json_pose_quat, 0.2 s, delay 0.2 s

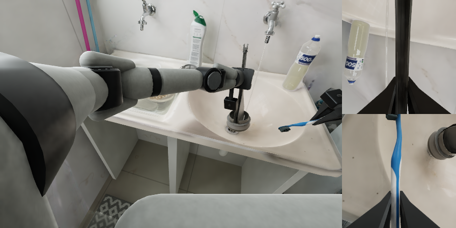R 410 -377 66, 7 43 -90, 96 21 17, 10. L 600 -202 100, 68 -61 -41, 57 79 -24, 12. Base. Camera 62 61 457, 70 1 -72, 0 -100 -1
{"right": {"position": [0.410, -0.377, 0.066], "rotation": [0.107, -0.596, -0.772, -0.195], "gripper": 0.010}, "left": {"position": [0.600, -0.202, 0.100], "rotation": [0.477, 0.196, 0.817, -0.259], "gripper": 0.012}, "base": [0.000, 0.000, 0.000]}

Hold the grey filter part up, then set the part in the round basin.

{"right": {"position": [0.394, -0.378, 0.056], "rotation": [0.156, -0.587, -0.779, -0.157], "gripper": 0.000}, "left": {"position": [0.595, -0.220, 0.100], "rotation": [0.497, 0.251, 0.799, -0.228], "gripper": 0.000}}
